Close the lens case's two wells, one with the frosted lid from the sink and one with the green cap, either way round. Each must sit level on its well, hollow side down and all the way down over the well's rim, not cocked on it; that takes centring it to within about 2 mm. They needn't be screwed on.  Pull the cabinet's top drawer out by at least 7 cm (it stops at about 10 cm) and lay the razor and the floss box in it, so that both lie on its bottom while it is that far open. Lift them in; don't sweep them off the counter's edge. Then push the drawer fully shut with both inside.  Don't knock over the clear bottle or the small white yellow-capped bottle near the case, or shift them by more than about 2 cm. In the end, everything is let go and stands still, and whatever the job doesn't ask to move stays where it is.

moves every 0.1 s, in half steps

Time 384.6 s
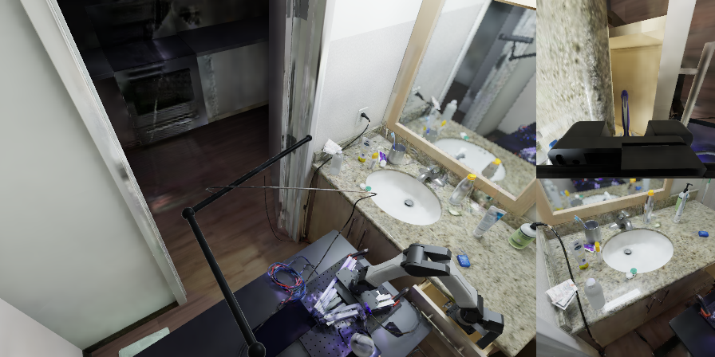C546 R688808365540589524425546453021

R482526516504504510510
R485524516505502509500
R486520515504502507500
R488516508502502506500
R491508505
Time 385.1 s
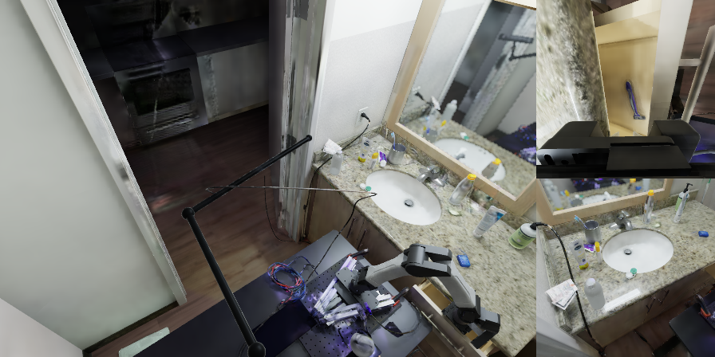C546 R687810366537589525423545455025

R497502500
R496502501
R496502501
R490474498
R483444493
R471420485496500501500
R462396477493502501500
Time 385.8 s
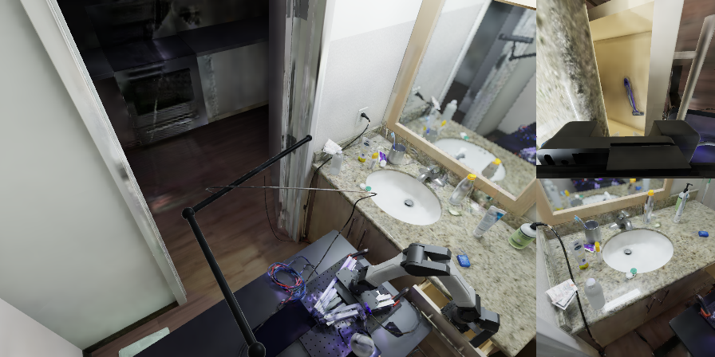C546 R684808368534590527421543456025

R472372480478502490500
R481364482467500483500
R498368504458494473516
R507380526458490470516
R511408546458486470516
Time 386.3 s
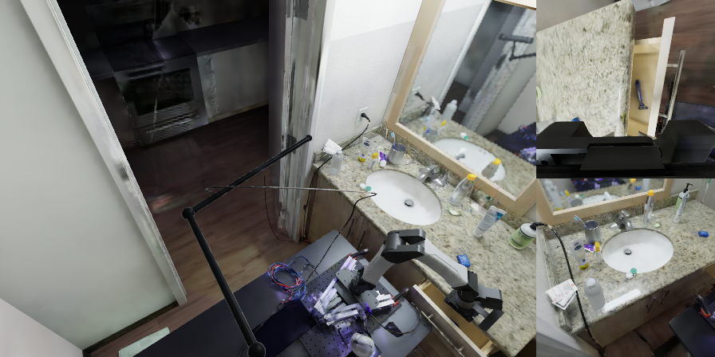C546 R684787370547587512430545445044

R515430545458488467506
R521452537456492464513
R529458530456494459508
R538460528455494454513
R545458527455494449508
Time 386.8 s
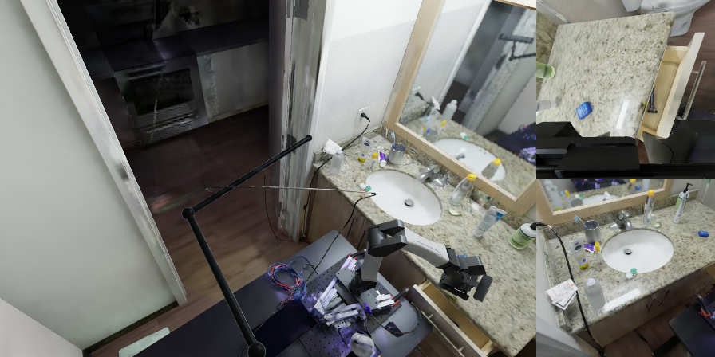C546 R684785384560580501446541427063

R551456525456494446513
R552454526454494444508
R554454525454492444505
R555452527453492443500
R554452525455492441500
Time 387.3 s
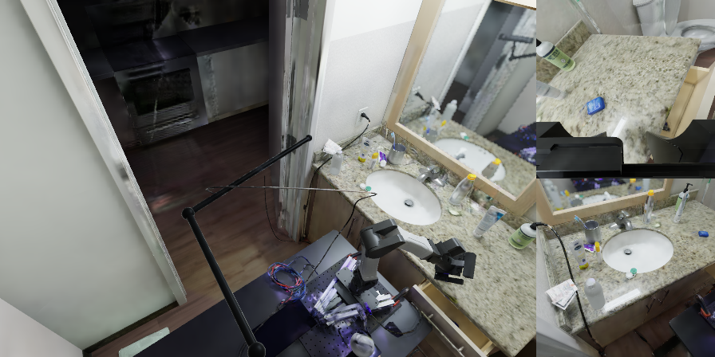C546 R689788396578563492464533413074

R555452527455492441500
R555454529456492440500
R556460531456492443500
R549468529457492447500
R545466522462494453500
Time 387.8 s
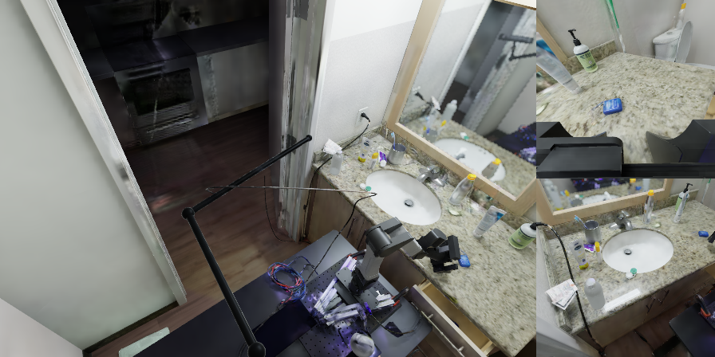C546 R694792406592538491483517403074

R541456517469496455500
R536448505479500463500
R530452504482502468500
R524460503484502472500
R518472506485500476500
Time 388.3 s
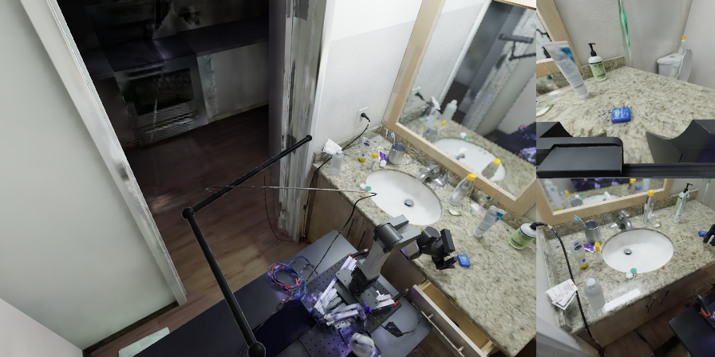C546 R699790410597522491489509401074

R515480505483500480500
R515478505483500480500
R515476505486500481500
R514476504487500482500
R511476498490502485500
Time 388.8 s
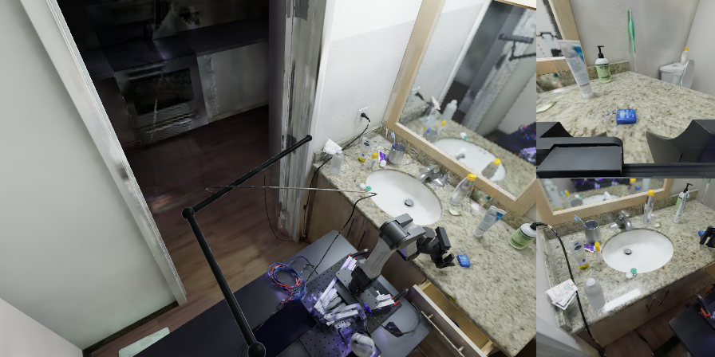C546 R701791413599514493492503400074

R509476495491504489500
R508476493492504491500
R506480492493504492500
R506482492495504494500
R503486492495504497500
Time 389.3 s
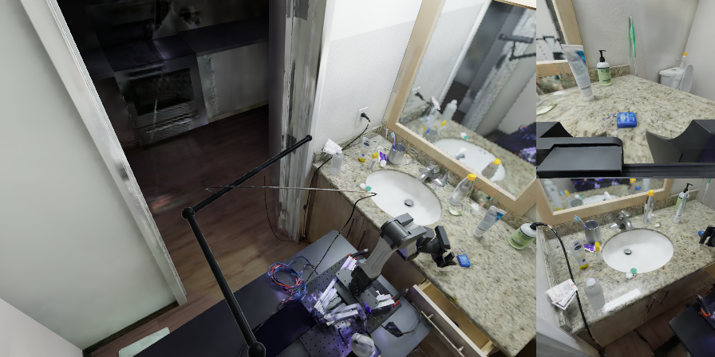C546 R701789413599511492492501400074

R503488492496504498500
R503490495
R503490497
R503490500
R504490502
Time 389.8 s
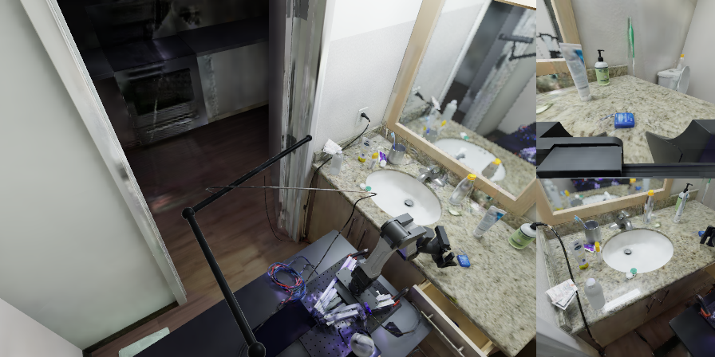C546 R701789412599510491491499400074

R504490502
R504490502
R504490502
R503492503
R503492503
R501494502
R501496502
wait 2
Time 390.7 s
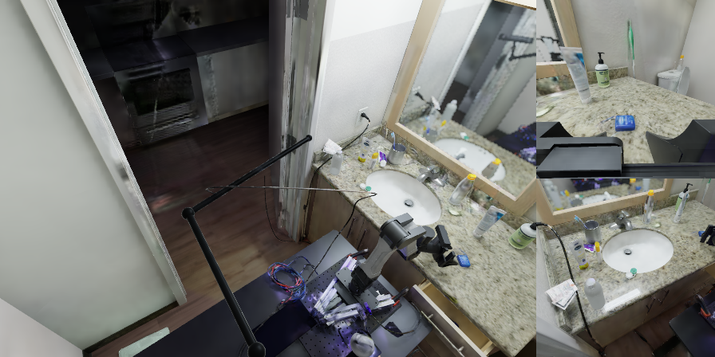C546 R702788412599509491491500400074

R498504501
hold
hold
hold
hold
R526506499
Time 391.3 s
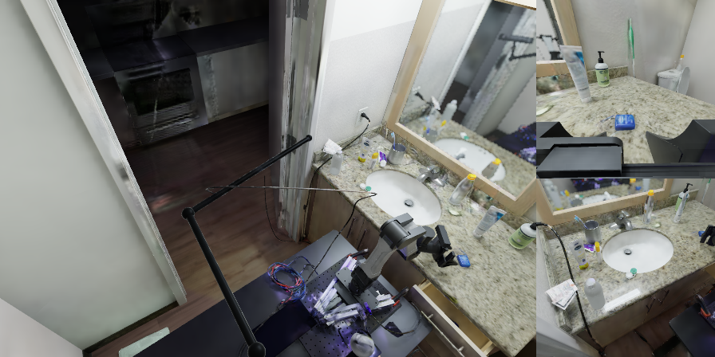C546 R702788412599510491491499400074

R551510498502498499500
R565522496
R566550493498496504500
R543566495497494505500
R527564500498492504500
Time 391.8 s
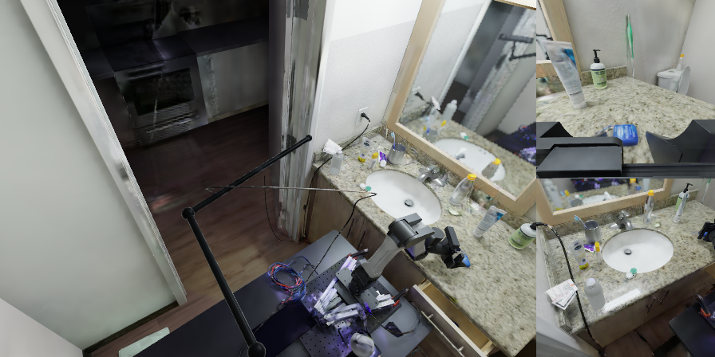C546 R712792411599511489489500401074

R515546505500492500500
R514530504502494496500
R513516502502494493500
R513510502502494493500
R511510501500494494463
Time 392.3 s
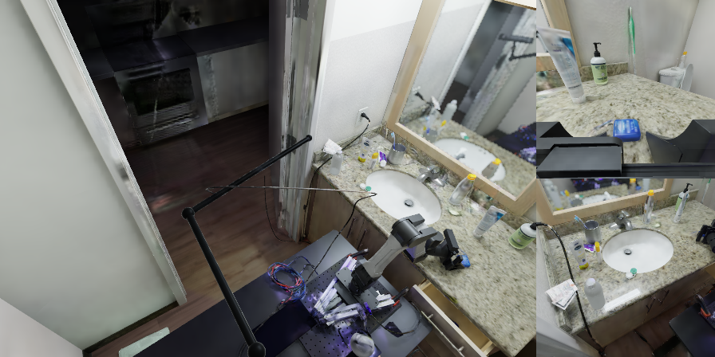C546 R713795412599511490490500401066

R510510499500496497463
R507514499500496497477
R507516499499496498491
R504514499499496498491
R502514499498496501491
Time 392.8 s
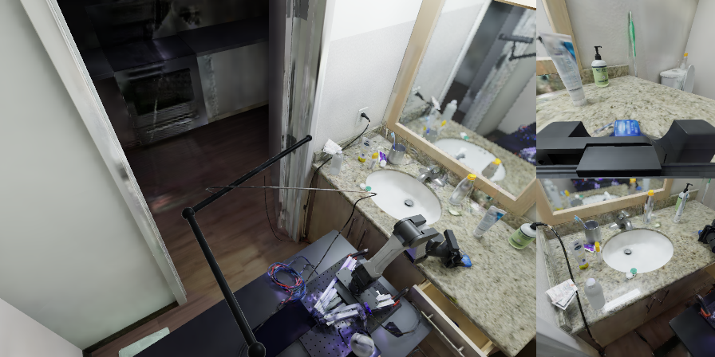C546 R714795412599508491491501400046

R498482494497496505490
R494450490497496508490
R487444464495492515490
R482438439494488518490
R478448423494482524490
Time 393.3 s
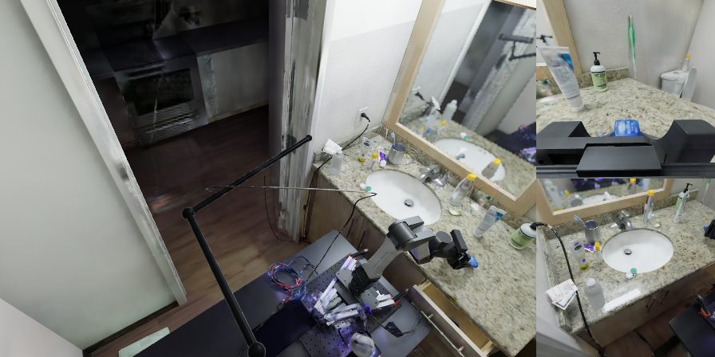C546 R715786404599510494494500400046

R473484444494482527490
R465510454492478533490
R462520453490474538490
R459512443492470539490
R468496454494478527490
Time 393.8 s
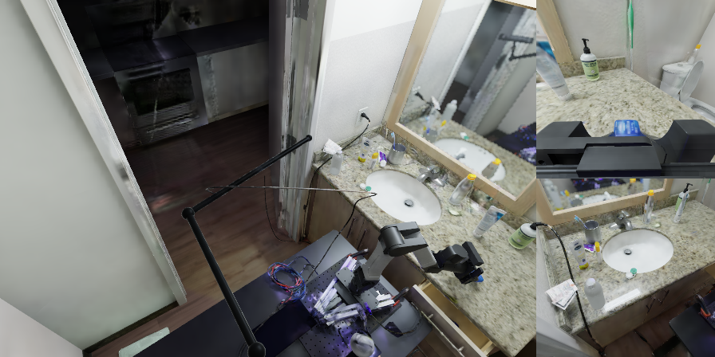C546 R711786388596528502503496400046

R472484458496476522490
R470486460495470525490
R467488447495468528490
R471484454497478521490
R466486461496476522490
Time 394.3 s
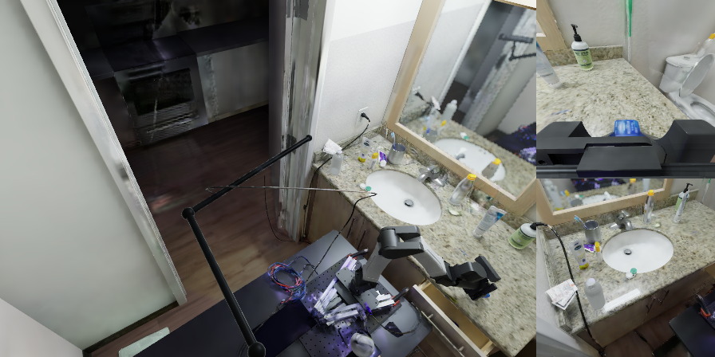C546 R709785373591540511514495401046

R463490463497472527490
R463488448495468528490
R469490455497478521490
R465508459497476527490
R457530463499472535490
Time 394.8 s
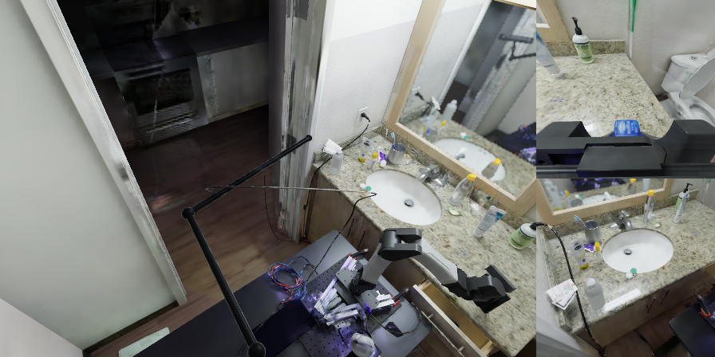C546 R707780360585549520527492404046

R454534450499470541490
R457524460499478533490
R455520460501478531490
R453520461500476534490
R455520449500472537490
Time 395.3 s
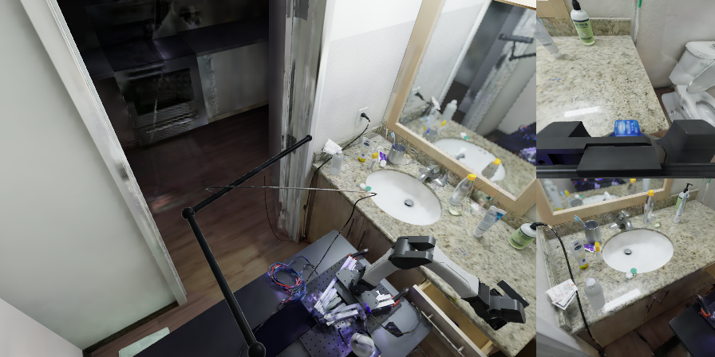C546 R704781346573563528540495408046

R457518463501480531490
R450530467499480533490
R447542472500478537490
R457538481501480531490
R462550496501486528490
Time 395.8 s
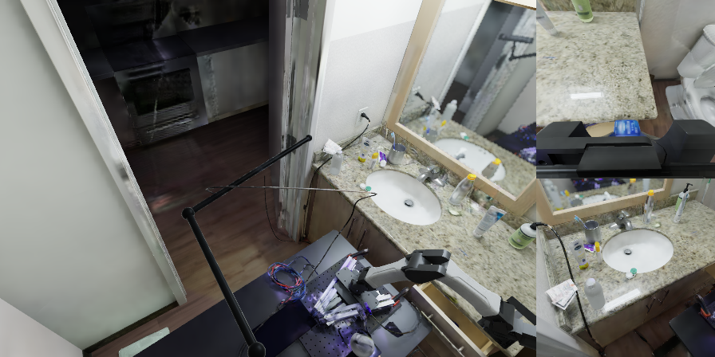C546 R701786334560573533550498413046

R461556510498492525490
R472558514496496522490
R477546507494500518490
R479548510494500518490
R484548512493500517490
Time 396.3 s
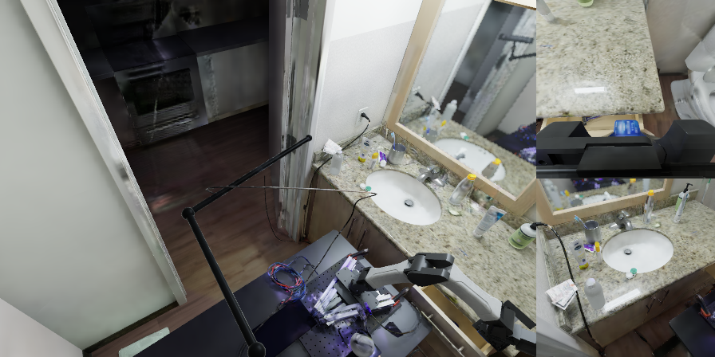C546 R699792334555577534551501414046

R486550512493500517490
R488548510493500514490
R491544508492500512490
R493540504492500512490
R494538505492500512490
